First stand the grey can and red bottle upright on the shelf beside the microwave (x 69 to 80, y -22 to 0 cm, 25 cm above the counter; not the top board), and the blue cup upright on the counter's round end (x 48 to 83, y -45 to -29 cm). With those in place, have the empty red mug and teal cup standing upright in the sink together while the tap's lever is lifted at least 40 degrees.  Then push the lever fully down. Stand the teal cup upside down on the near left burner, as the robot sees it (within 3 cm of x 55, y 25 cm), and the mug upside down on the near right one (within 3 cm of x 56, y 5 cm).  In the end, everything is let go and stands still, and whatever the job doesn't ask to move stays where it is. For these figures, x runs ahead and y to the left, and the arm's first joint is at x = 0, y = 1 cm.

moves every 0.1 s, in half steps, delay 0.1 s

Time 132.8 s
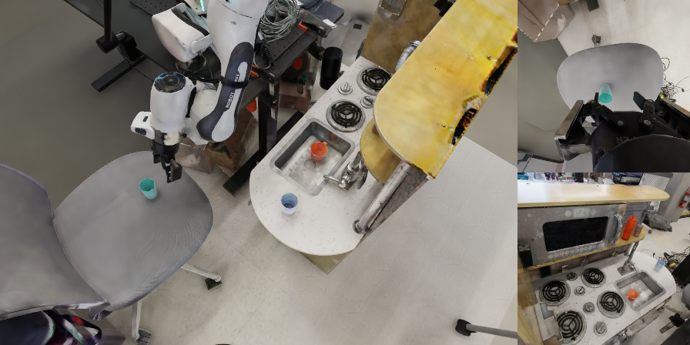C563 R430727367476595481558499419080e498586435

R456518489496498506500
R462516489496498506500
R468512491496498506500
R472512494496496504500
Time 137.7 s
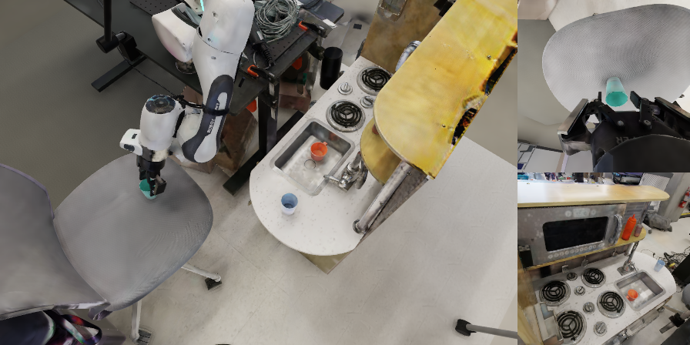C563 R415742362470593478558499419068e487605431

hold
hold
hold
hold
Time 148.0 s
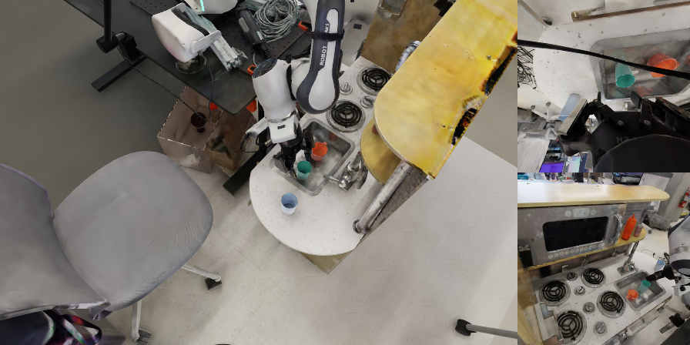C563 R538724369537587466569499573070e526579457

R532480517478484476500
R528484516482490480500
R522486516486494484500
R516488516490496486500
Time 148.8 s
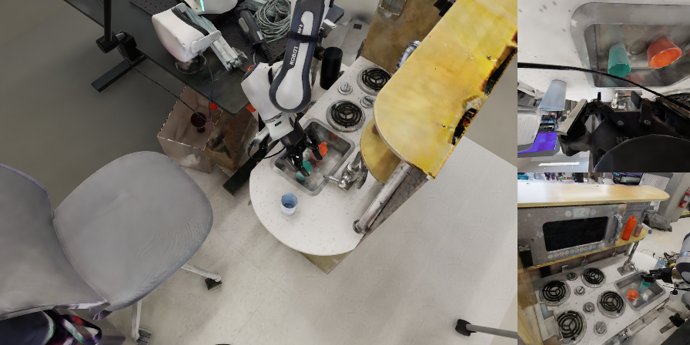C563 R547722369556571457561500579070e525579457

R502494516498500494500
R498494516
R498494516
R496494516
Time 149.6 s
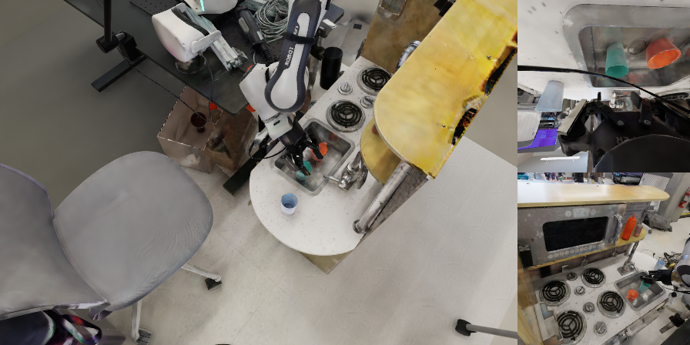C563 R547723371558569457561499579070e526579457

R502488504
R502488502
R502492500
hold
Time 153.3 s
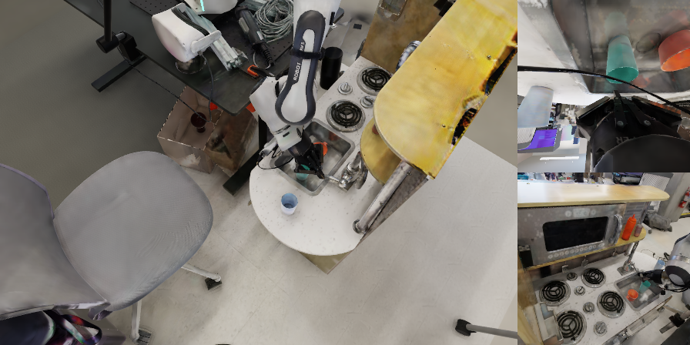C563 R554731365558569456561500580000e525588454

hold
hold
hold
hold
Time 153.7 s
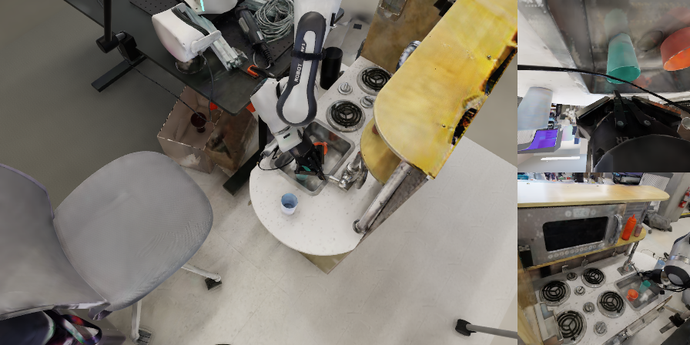C563 R554731365558569456561499579000e525589454

R498490504
R498482504
R498468504
R498454504
R498434502
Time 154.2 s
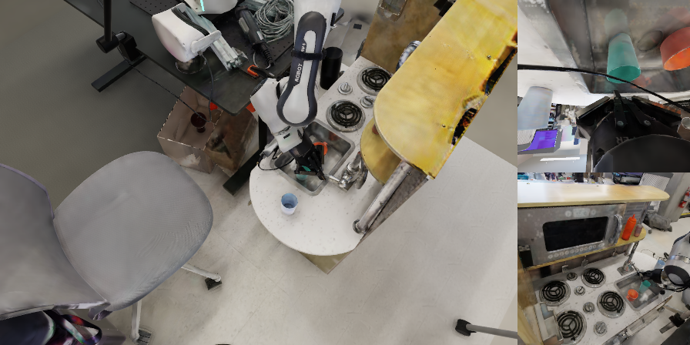C563 R554730365558569456561499579000e525588454

R500420506
R494414514
R490414522
R479420536
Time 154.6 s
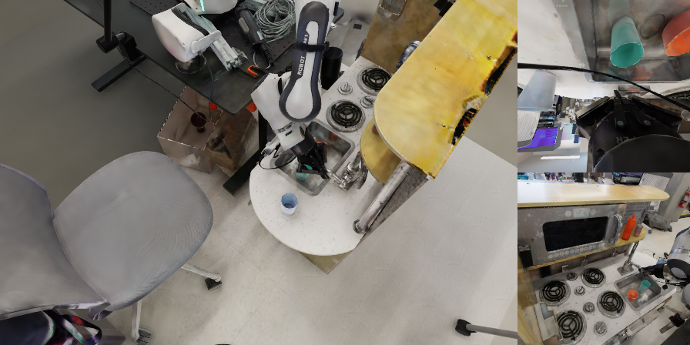C563 R555723362558568456561500579000e524583454

R471426545
R481426540
R497424530
R516428514
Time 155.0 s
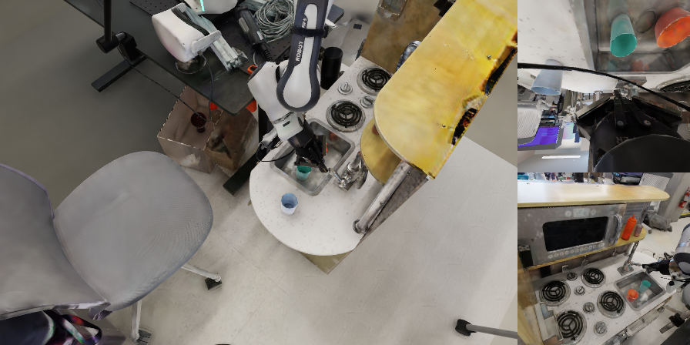C563 R553714363557569455561500579000e523575456

R528436502
R526454500
R520472500
R516484500
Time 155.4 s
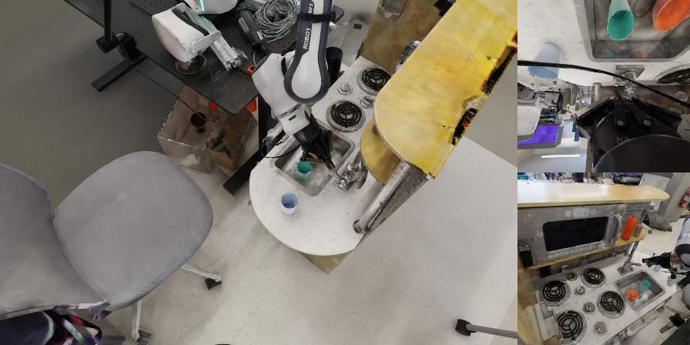C563 R556706362558568456561500579000e522570458

R514492500
R514496498
R516498498
R512500502
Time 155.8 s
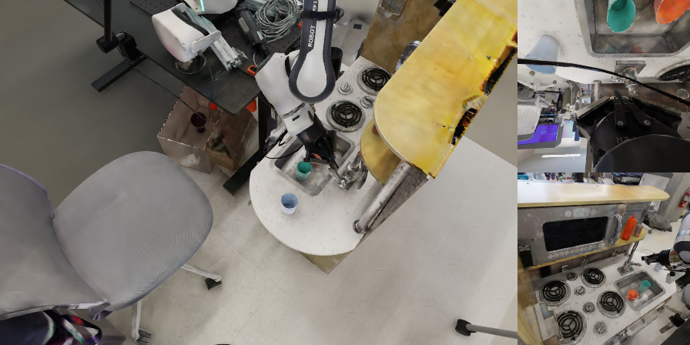C563 R558705360558568456561499579000e522570458

R510504506
R506508508
R506508510
R504508510
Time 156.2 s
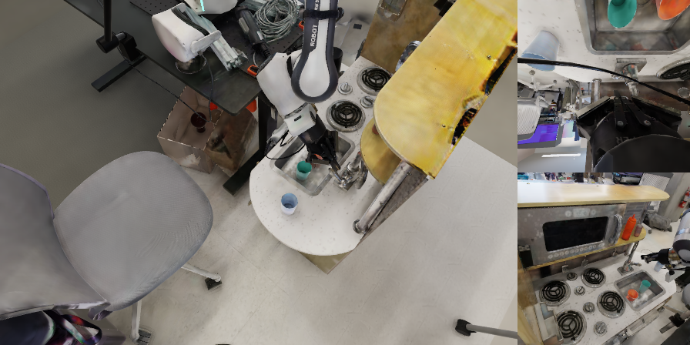C563 R559704360558568455561499579000e523570458

R504508510
R504506508
R502504506
hold
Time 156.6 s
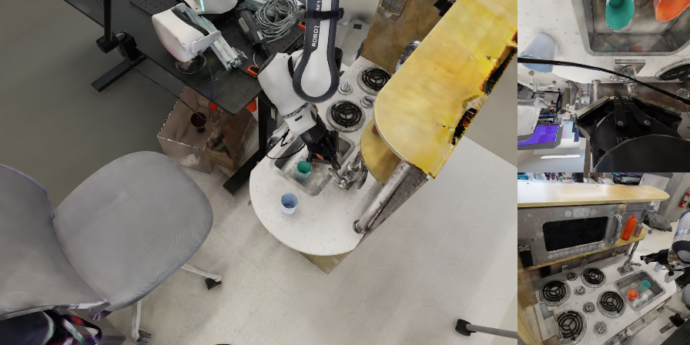C563 R559705361558569456561499579000e523570458

hold
R498498498
R498498498
hold
hold
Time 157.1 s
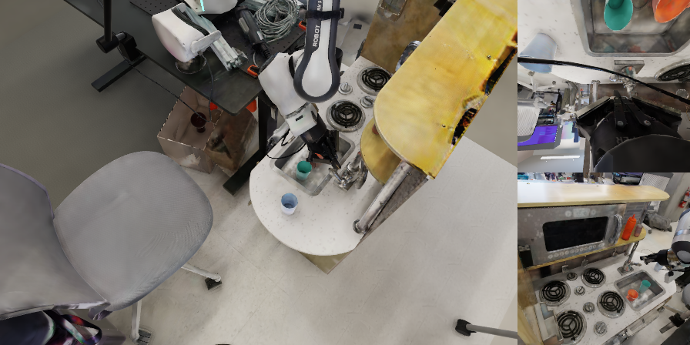C563 R559705361558569456561499579000e523570458

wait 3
R500506500
R498512500
R498518500
R498520500
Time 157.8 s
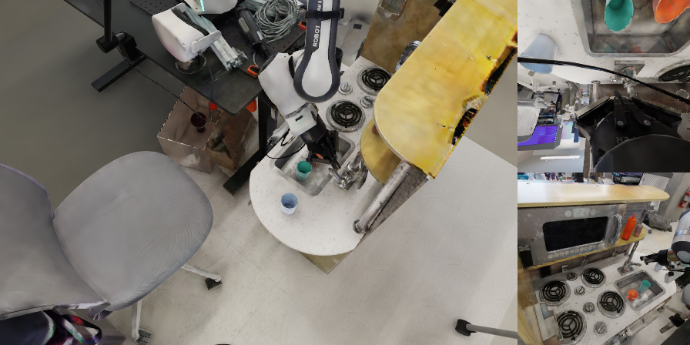C563 R559706361557569456561499579000e524571458

R500522498
R502522498
R504522496
R504520496
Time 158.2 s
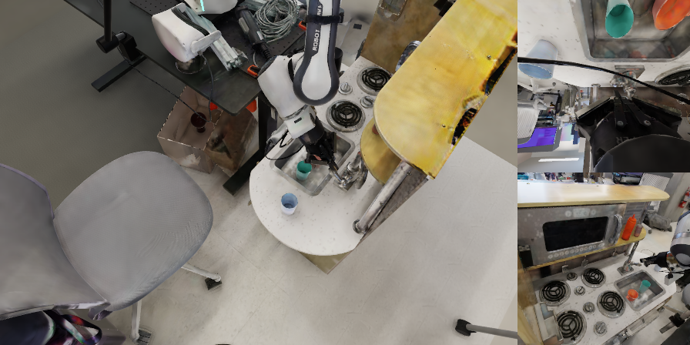C563 R558709362557570457560500580000e524573458

R506520496498500494500
R506520496498502494500
R506520494498502494500
R506514494498502494500
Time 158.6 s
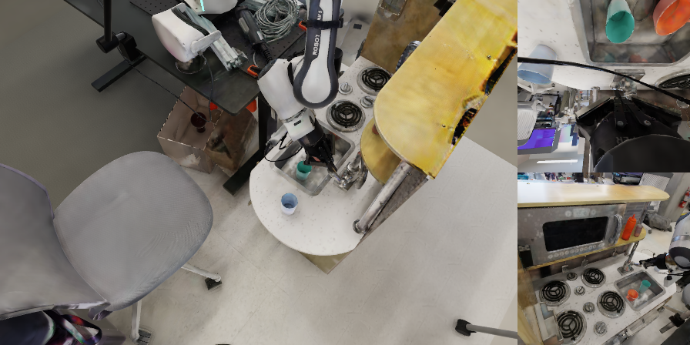C563 R558712362556571458560500580000e525575458

R506514494496502492500
R506514494496502492500
R504518494496502492500
R504518494496502494500
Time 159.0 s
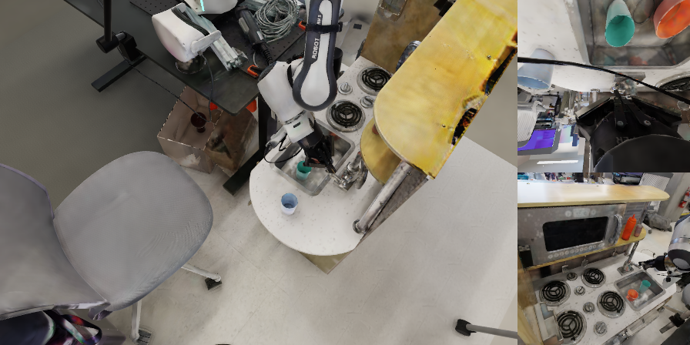C563 R558714362556571458560500580000e525577457

R504520494496502494500
R504518492496502494500
R506520494496500494500
R506518494496500494500
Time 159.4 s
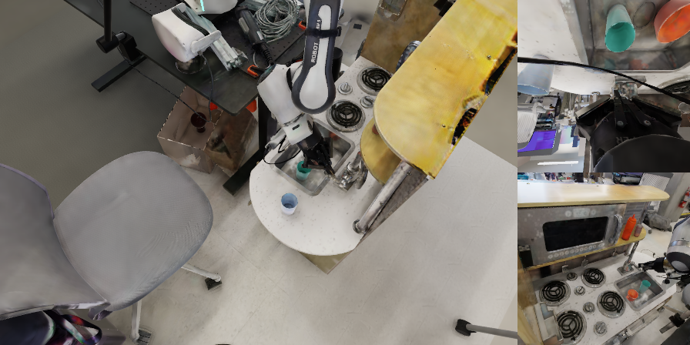C563 R557717363556571458560499580000e526579457

R506516492496500492500
R506514492494502492500
R504512492494502492500
R504512492494502492500
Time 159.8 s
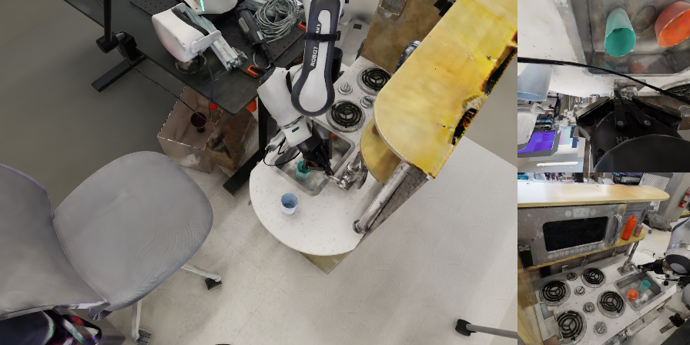C563 R558720363556571458560499580000e526581457

R504512492494500494500
R504512490494500494500
R504512490494500494500
R504512490494500494500
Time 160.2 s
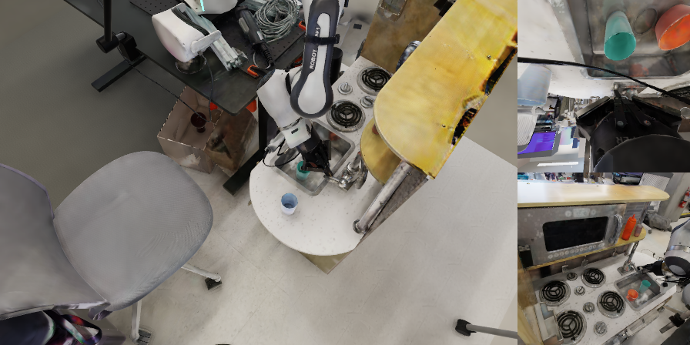C563 R557722363556571458560499580000e526582457

R500500500500500500500
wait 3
R494484506
R486468512e496464508
R486468512e496464508
R488468512
R494474516
R496478516
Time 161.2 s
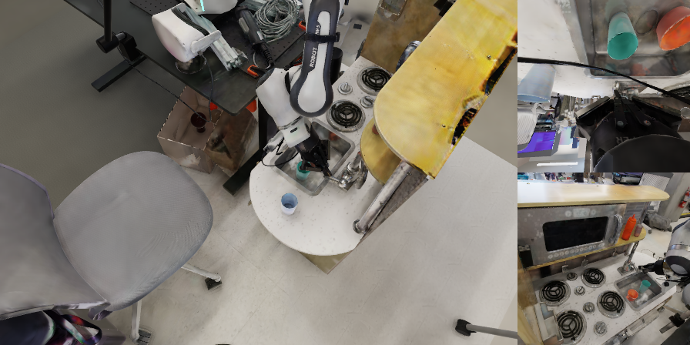C563 R556720363556572458560500580000e526582457

R496482516
R496482514
R498484512
R500486508
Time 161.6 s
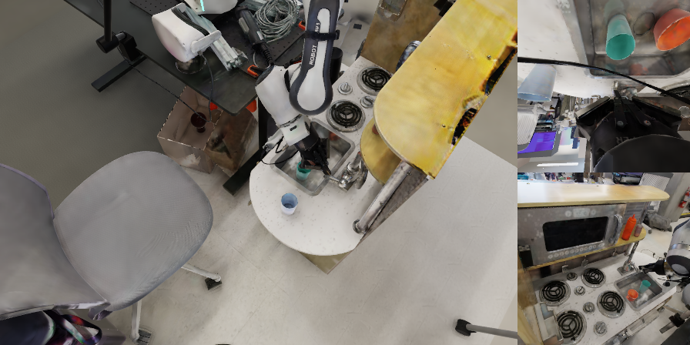C563 R556719364555572458561500579000e526580458

R502490506
R504496504
R504502502
R504506500
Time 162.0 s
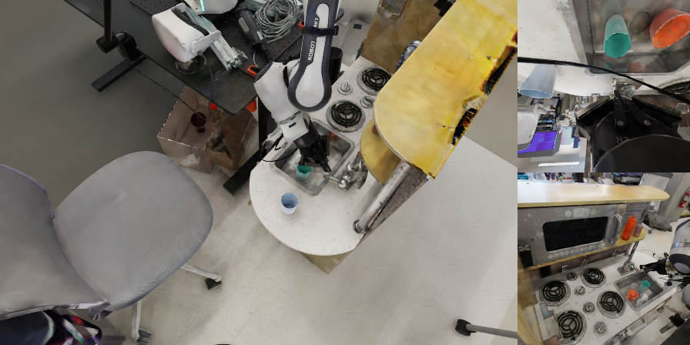C563 R555717365556572458561498579000e526578458

R502506498
R500504496
R498504496
R498504496
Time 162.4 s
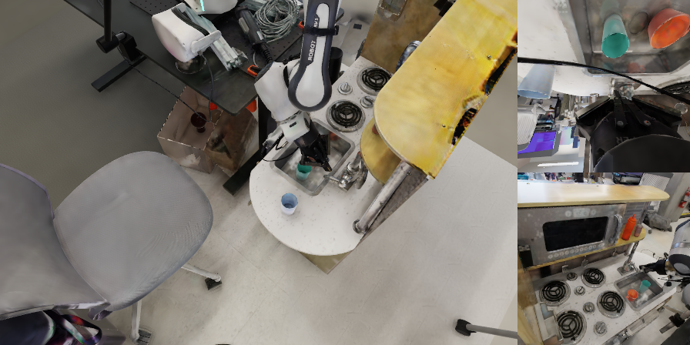C563 R556717365556572459560498580000e526578458

R498504494
R498504496
R500504496
R502504496
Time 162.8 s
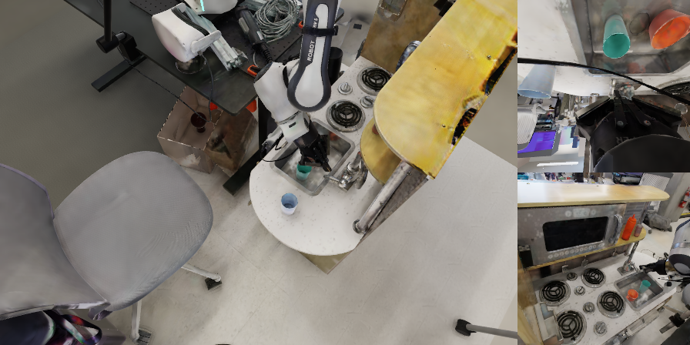C563 R556717365556571459560499580000e526578458

R502502496
R502502496
R502502496
R502502496
R502502496
R502502498
R500504498
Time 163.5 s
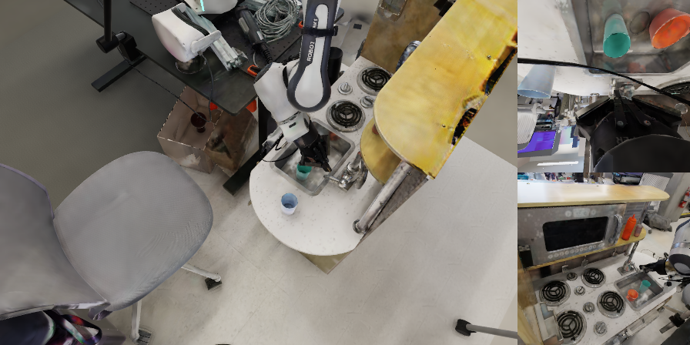C563 R556717365557571459560499580000e526578458

R498504498
hold
hold
hold
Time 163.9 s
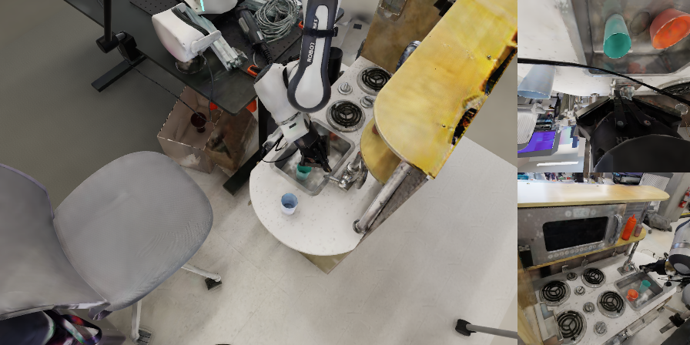C563 R556718365557571459560499580000e526578458

hold
hold
R496486494496502498540
R490474488494504496540
R486452478494508496540
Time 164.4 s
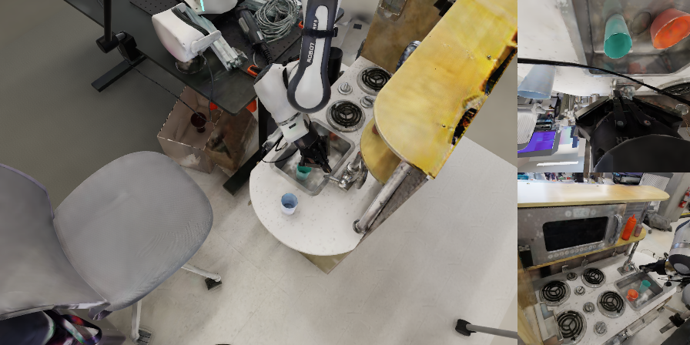C563 R556718364556571458560499580008e526578457

R483432468496510498540
R488436476496510498540
R490448488500508498536
R492468504502506498526
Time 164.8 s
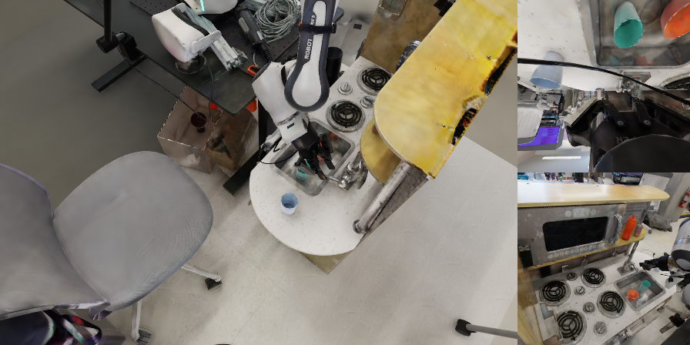C563 R554712359556569455562501578046e525576457

R492482512504504500517
R490488516504504500507
R492488516
R494486514
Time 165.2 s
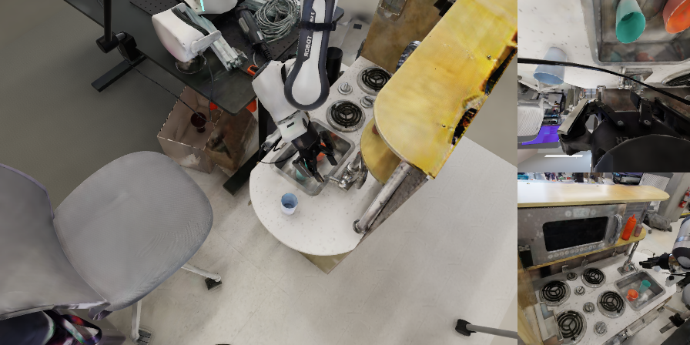C563 R554711359556569454563500577068e524575457

R498486512
R502490510
R502494506
R502500504
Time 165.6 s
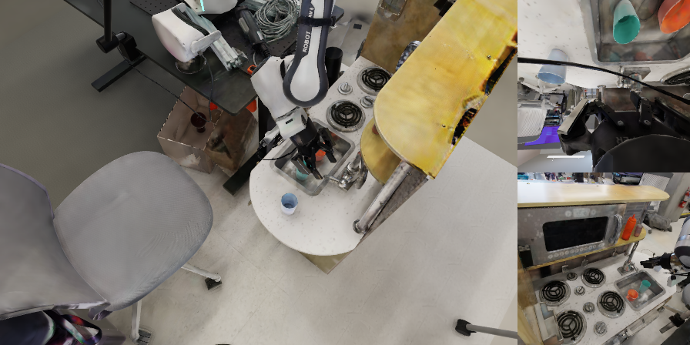C563 R553709360555569454564499576068e524573458

R500504502
R500506498
R500506498
R500504496
R500504496
R500504496
R500504496
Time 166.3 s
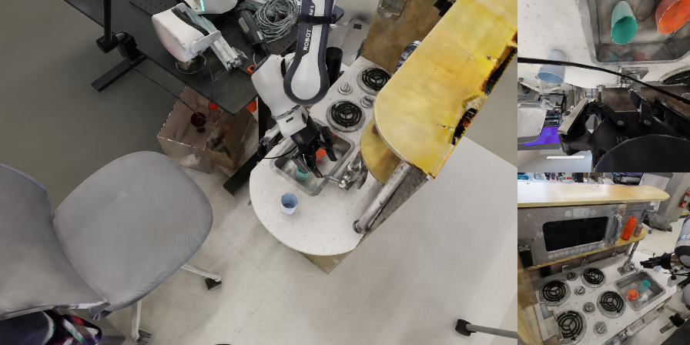C563 R553709361555570454564499577068e524572458

R500504496
R500504496
R500504496
R500504496
R500504496
R500504496
R502504496
R502502496
R502502496e502504500
R502502500e500502500
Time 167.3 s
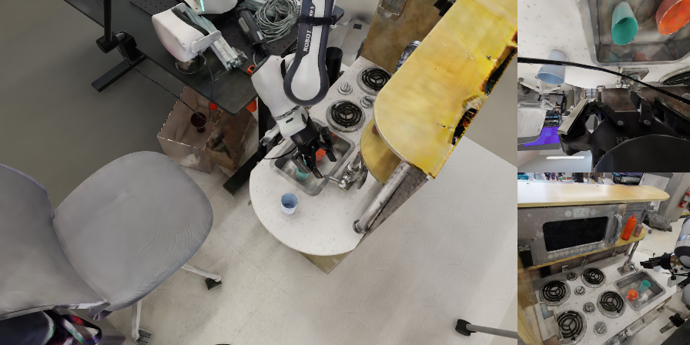C563 R553709361555570454564499577068e524572458

R500502502504502500500e500500500
R500504506506502500500e500500500
R500504510510502500500e500498500
R498506512512504500500e500498500
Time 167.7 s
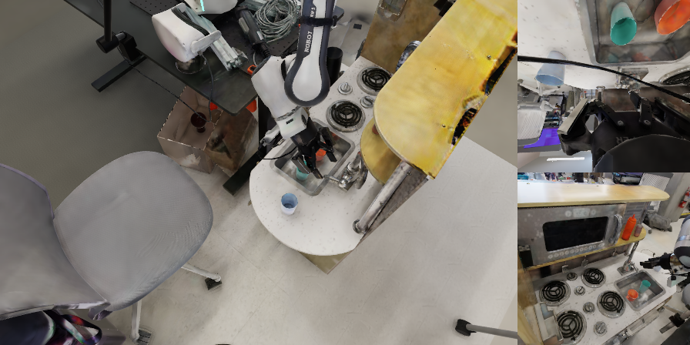C563 R553710361555570455564498576068e524573458

R498508514514504500500e500498500
R496510516516506500500e500498500
R496512520518506500500e500498500
R494514522520508500500e500498500
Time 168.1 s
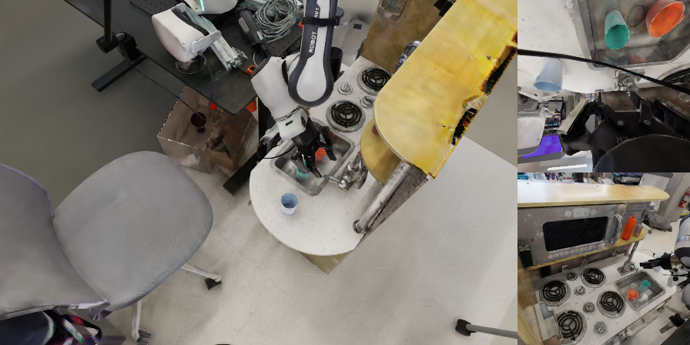C563 R553711363555573460566492575068e524573458

R494514526524508500500e498498500
R492516526526510500500e498498500
R490516528526512502500e498496500
R488516528526512504500e498496500
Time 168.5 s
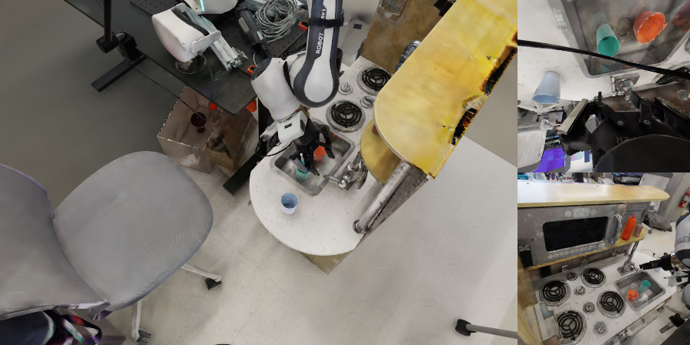C563 R552713366554577467568483571068e524573458

R487516530528514504500e498496500
R487516532530516505500e498496500
R485514532530516507500e498494500
R483514532530518509500e498494500
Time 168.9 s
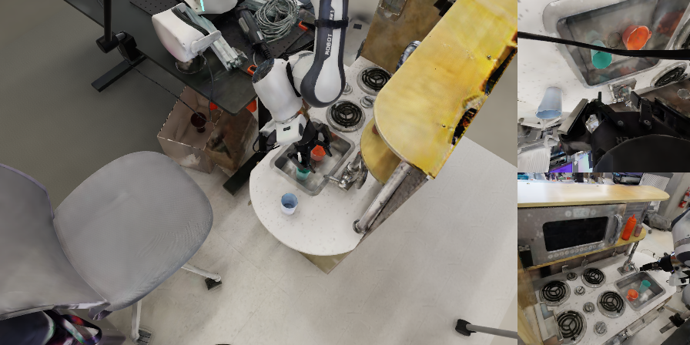C563 R550716370550583476573474564068e524573458

R481514532530520509500e498494500
R481512530530522511500e498494500
R479512530528522512500e498494500
R477512530528524512500e496492500
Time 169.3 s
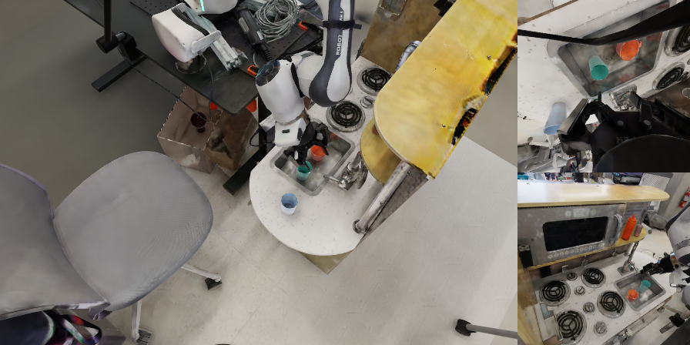C563 R548718374544588485579469552068e524573458

R477510530528524514500e496492500
R478508528526526514500e496492500
R478508526524528516500e496492500
R478506526522528518500e496490500
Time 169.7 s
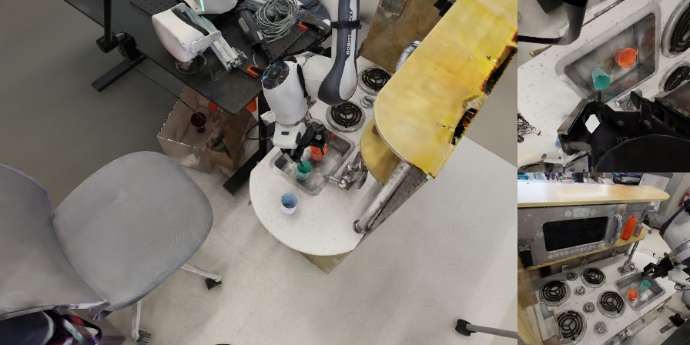C563 R544720377535593493587470539068e524573458

R478504524522530518500e496490500
R478502524520530518500e496490502
R478502520518532520500e496488502
R478500520516532520500e496488500
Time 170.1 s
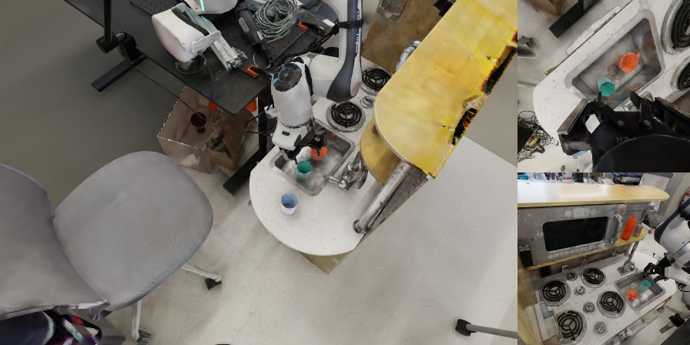C563 R541722379524597498595477523068e524573458

R480500518514532520500e496488500
R480498518510532520500e496488500
R482498516508532520500e494488500
R484496516506532520500e494486500
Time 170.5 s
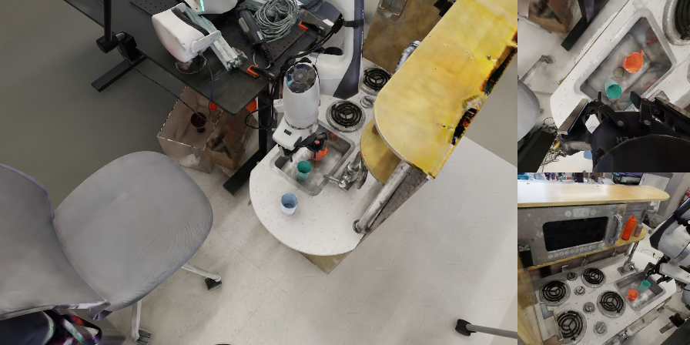C563 R537722379512599501599488507068e524574457

R484496516504534518500e494486500
R484494514502534518500e494486502
R486494514500532516500e494484502
R486494514500532516500e494484502
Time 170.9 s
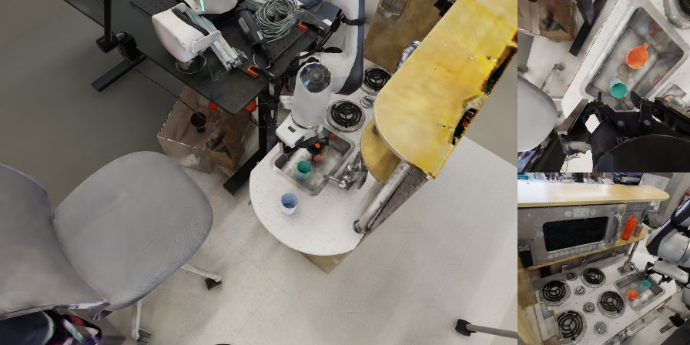C563 R536723378501600499600499491068e524574457

R488494516498530516500e494484502
R488492516496530516500e494484502
R492492514494530514500e494482502
R492492516494530512500e494482502
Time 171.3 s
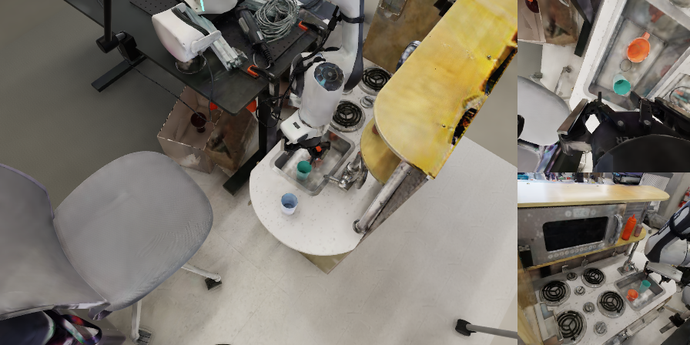C563 R535723377492600496597507477068e524574457

R492492516494528510500e492482502
R494492516492528510500e492482500
R494492516492526508500e492480500
R496492518492526506500e492480502
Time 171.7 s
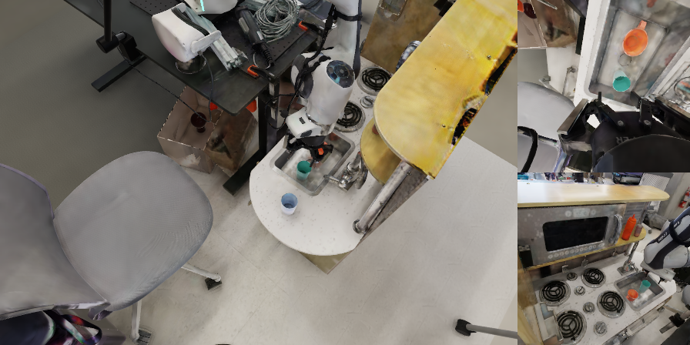C563 R535723376485598491593511464068e524574457

R496490520492524506500e492480502
R496490520490522504500e492480502
R498490520490522504500e492478502
R498490522492522502500e492478502
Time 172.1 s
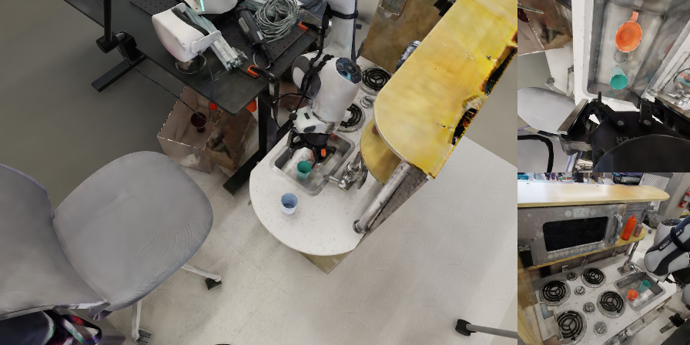C563 R537722375481597485588510453068e524574457

R496490524492520502500e492478504
R496490524492518502500e492478504
R494490526494518502500e492478504
R494490526494518500500e492478504
